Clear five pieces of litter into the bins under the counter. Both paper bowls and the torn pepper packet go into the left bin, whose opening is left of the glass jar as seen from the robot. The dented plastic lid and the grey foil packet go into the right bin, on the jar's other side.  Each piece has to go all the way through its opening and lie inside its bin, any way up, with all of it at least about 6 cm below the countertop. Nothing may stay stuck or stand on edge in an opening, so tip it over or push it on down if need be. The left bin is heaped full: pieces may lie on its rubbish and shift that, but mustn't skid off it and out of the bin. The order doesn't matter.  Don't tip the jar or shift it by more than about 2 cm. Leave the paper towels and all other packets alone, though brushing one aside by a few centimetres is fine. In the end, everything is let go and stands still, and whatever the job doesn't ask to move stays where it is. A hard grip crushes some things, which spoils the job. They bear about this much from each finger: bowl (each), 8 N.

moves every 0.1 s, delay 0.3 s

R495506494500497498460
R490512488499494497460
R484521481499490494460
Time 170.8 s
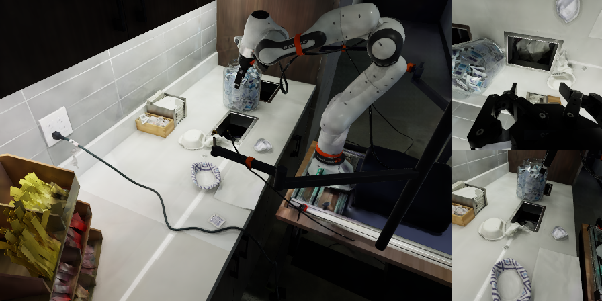C538 R517663582483595527467520408088e636586512

R479528476498486492468
R477529475498486492478
R474530475498485492488
R471528475498484492500
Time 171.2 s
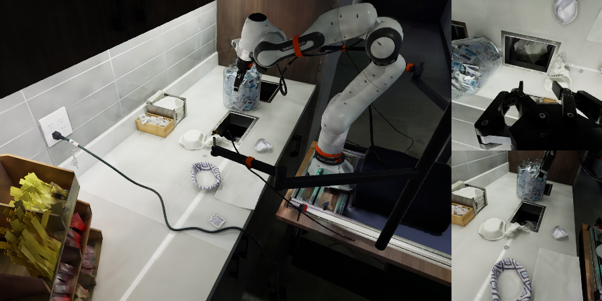C538 R515667578484596525473520406059e634585514

R470527475498484493500
R469527475497484492500
R468528475497484492500
R468528475497484492500
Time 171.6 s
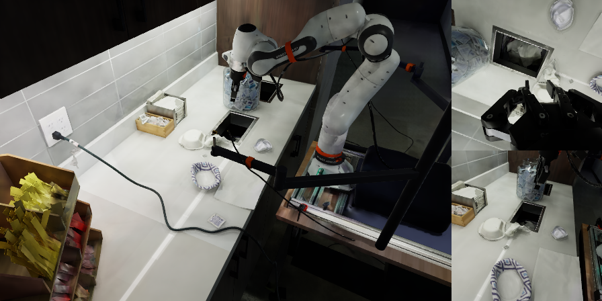C538 R510677569490597522489521403042e627584517

R467529474497484492500
R467529473497484492500
R468528474497484492500
R468528474497484492500
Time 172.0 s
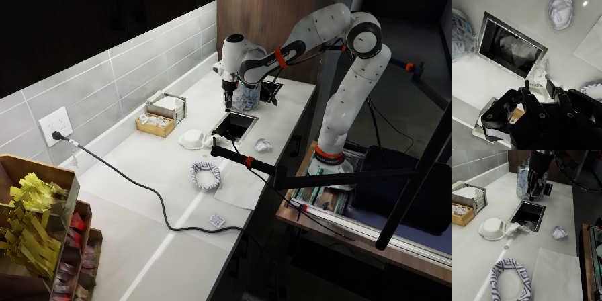C538 R503686561495598519506519402042e617583521

R468529474497484492500
R469528474497485491500
R469529474497484491500
R470529475497484490500
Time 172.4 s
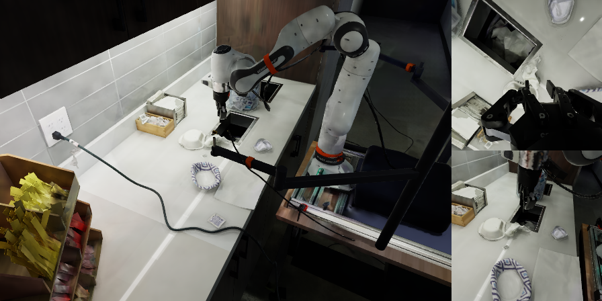C538 R495695552500599516523515404042e605584524

R470528476498484490500
R471527478498485490500
R473524481499486491500
R476520484499488493500
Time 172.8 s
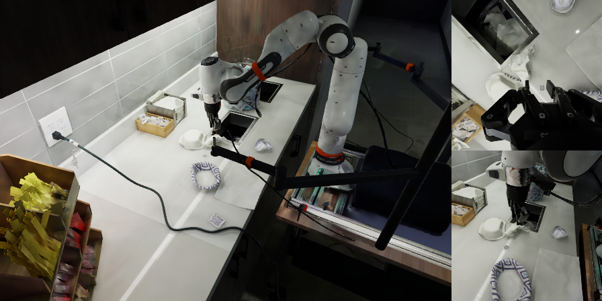C538 R488704543505599513539510408042e593587526

R480516488500490494500
R483511491500492495500
R488506496501494496500
R490504497501495496500
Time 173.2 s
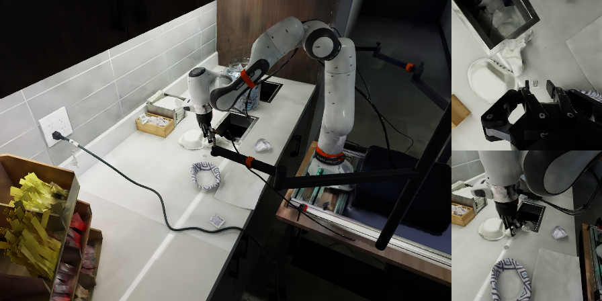C538 R482712536511599511551504414042e582592528

R491503498501495497500
R491503497501495497500
R492503497501495497500
R492503496500495497500
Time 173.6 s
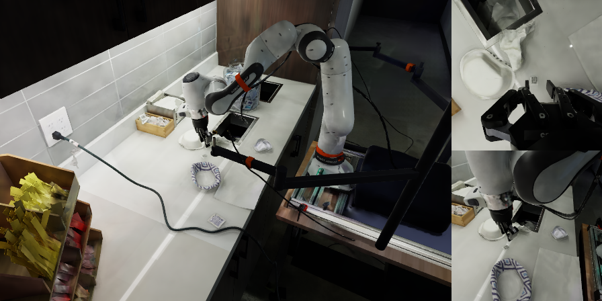C538 R479716533514598512555502417042e577595529

R492504496500495497500
R493502498501496497500
R494501500501497497500
R495499501501498498500
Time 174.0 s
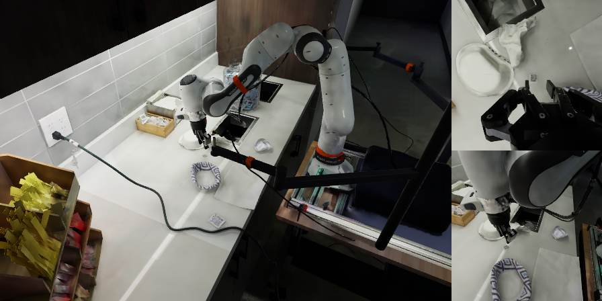C538 R478717532515598512558501419042e574596529

R496498502
R497497502
R498497503
R498498502
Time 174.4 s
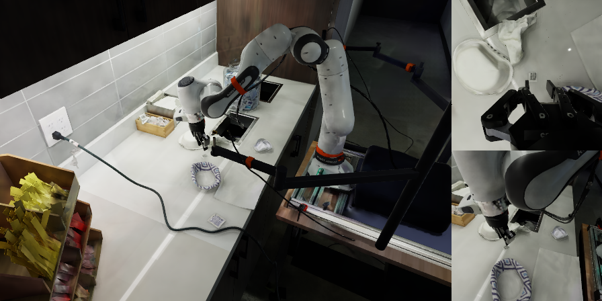C538 R477718531516598512559500419042e573597529

R498499501
hold
hold
hold
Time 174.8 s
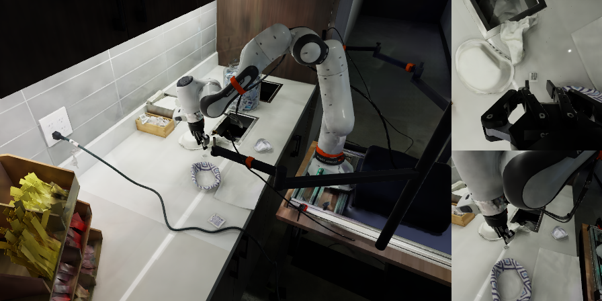C538 R476718531516598513560500420042e572598529

hold
hold
hold
R502508502
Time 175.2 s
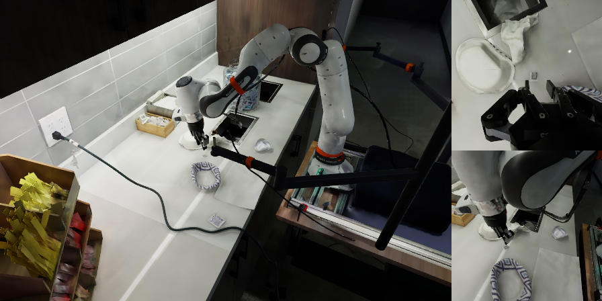C538 R476718531517598513560500420042e571598529

R504516502
R505525503500501500500
R505529502
R505529502
R504525502500503502500
R504519502500503503500
R504515502501503503500
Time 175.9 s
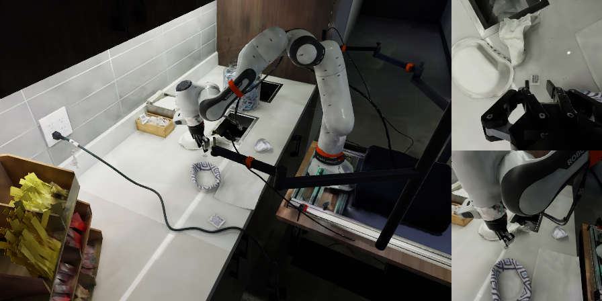C538 R477723532519597513561499421042e569600530

R504512502501502503500
R504512502501502503500
R504512502501502503500
R504513502501503503500
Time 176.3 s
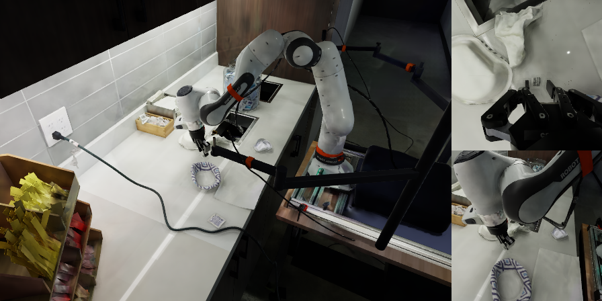C538 R478729533519597512560498420042e567602531

R504510502501503502500
R503507501501503502500
R502505501501502503500
R502503501501502503500
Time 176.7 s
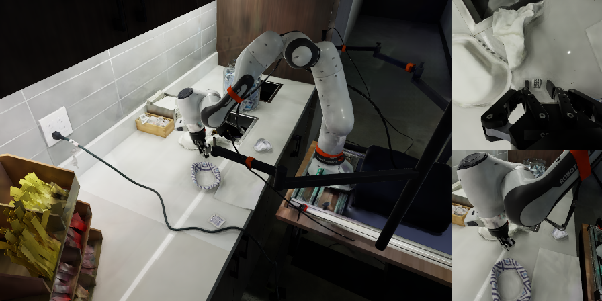C538 R478731533519598512560498420042e567602531

R502503501501502503500
R502503501501502503500
R503502501
R504502501
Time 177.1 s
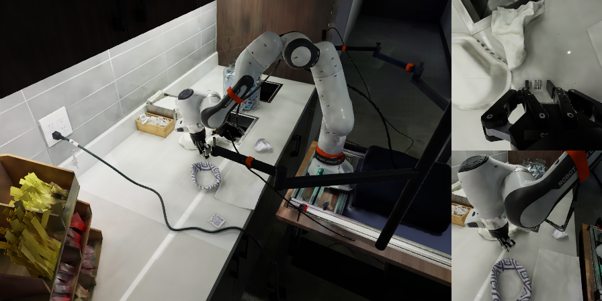C538 R478732533519598512560498420042e566603531

R504502501
R504502501
R504502501
R504502501
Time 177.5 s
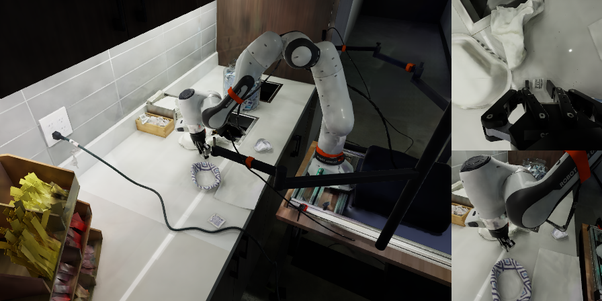C538 R478732533517598512559500419042e567602531

R504502501
R504502500
R503502500
R503502500
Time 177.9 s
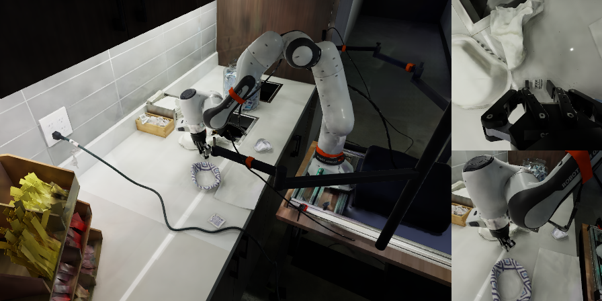C538 R478732533516598512559501419042e567602531

R503502500
R503502500500500499460
R503502500500500499460
R502502500500500499462
R500503501500500499472
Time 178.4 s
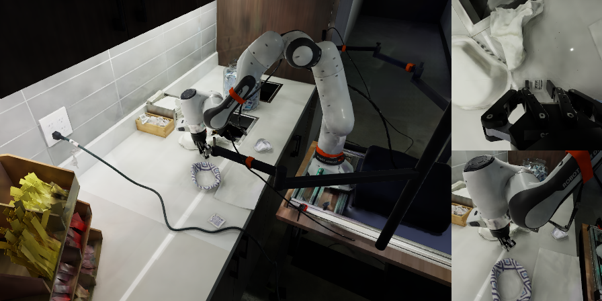C538 R478732533516598512559501419042e567602531

R499503502500500499478
R499503502500500499478
R499503502500500499478
R499503502
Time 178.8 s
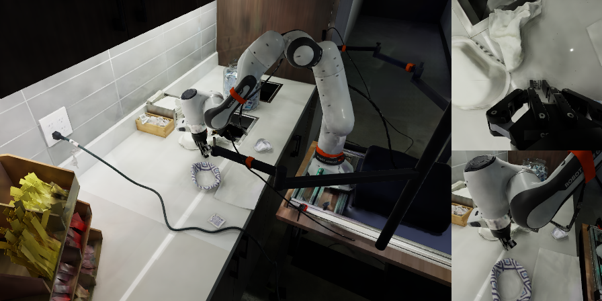C538 R479732533516598513559501419023e568601530

R499503502
R499503502
R499503502
R499503502
R499503502
R499503502
R499503502
R499503502
R499503502
R499503502
R499503502
R499503502
R499503502
R499503502
R499503502
R499503502
R500494503
R501484504
R503464508500502499490
R505443511
R510439519499502500490
R515443525497503501490
R519454526496503501490
R524470529495503501490
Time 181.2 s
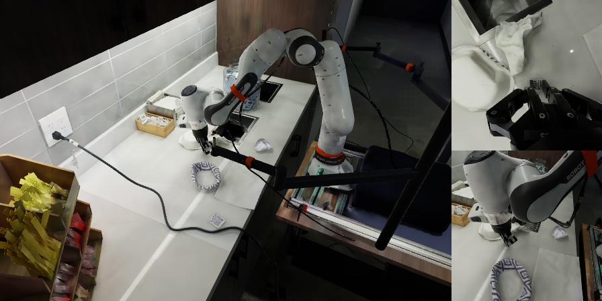C538 R480727536517598514557502418023e571599530

R526480530495502501490
R526486531495502501490
R523488531495502502490
R521488531495502503490
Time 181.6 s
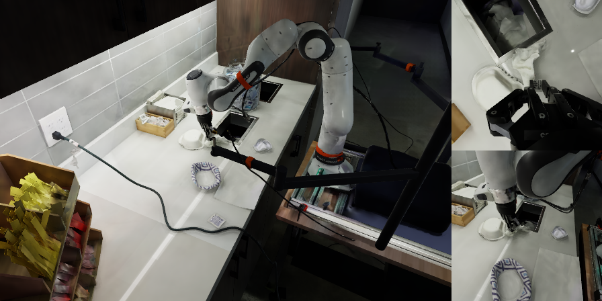C538 R486716547517598514554503416023e579594531

R519488531495502504490
R519487531496502505490
R518487532496502505490
R518487532496502505490
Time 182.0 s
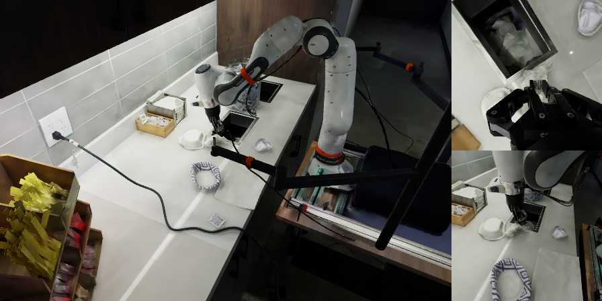C538 R495716560518597513551502414023e584591533

R518487532496502504490
R517487533496502504490
R516487533496502505490
R515491533496502505490
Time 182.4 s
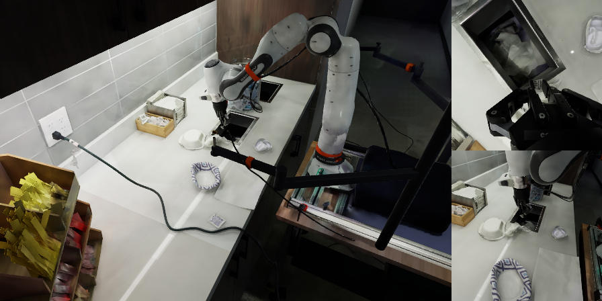C538 R502716571517598511548502412023e588590534

R515495533496502505490
R513498532496502505490
R507511523496501505490
R501523515497501504490
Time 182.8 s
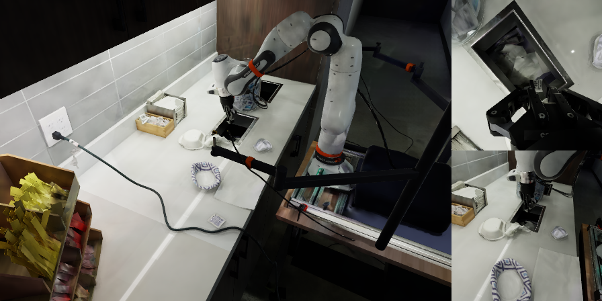C538 R511717585517598510544501410023e592589536

R496532508497500504490
R491540503497499503490
R488543502497499503490
R486544503498499502490
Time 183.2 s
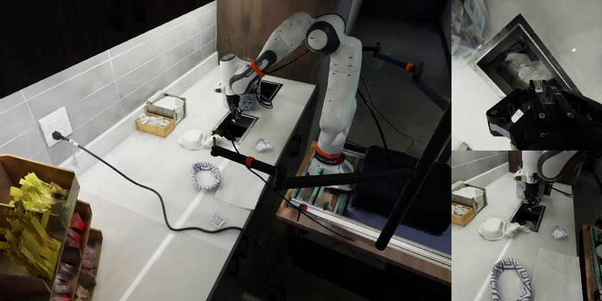C538 R517722593515598508541501409023e592589539

R486542504
R486537505
R485530506
R485523507
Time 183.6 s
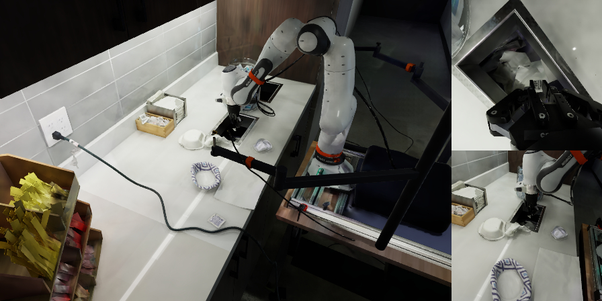C538 R518736592515599507541500409023e585593543

R484517508
R483509509
R483506509
R482504509
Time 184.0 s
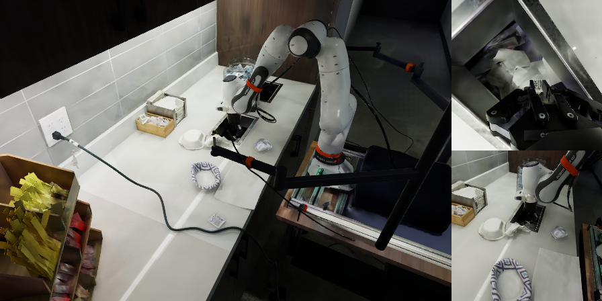C538 R519747592514599505542499409023e579597547

R482505509
R482506509
R482506509
R482507509
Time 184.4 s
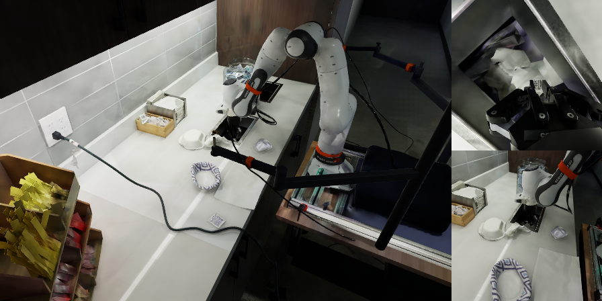C538 R519750591514599505542499409023e577599548

R482504509
R482501509
R482498509
R482497509
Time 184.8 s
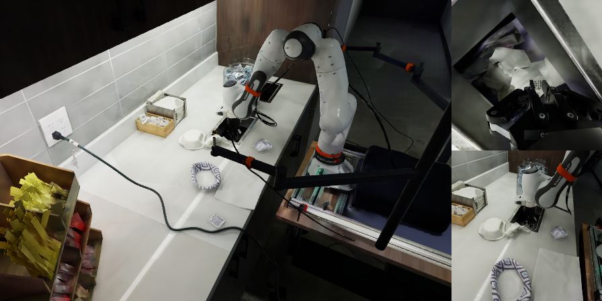C538 R519753591514599505542499409023e576600549

R485497508
R490499504
R496500501
hold
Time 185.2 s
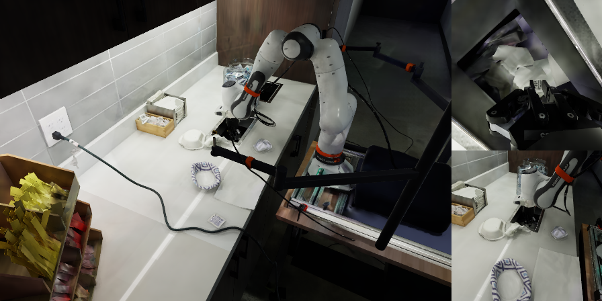C538 R516753593513599506542500409023e575601550

R502500498
R502499498
R502498499
R502498500
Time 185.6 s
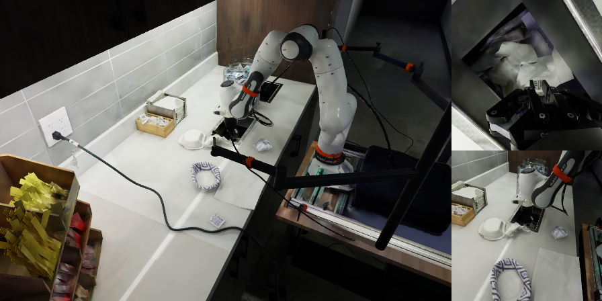C538 R514753594512599507542501409023e574602550

R502498500
R501498500
R501498500
R501498500
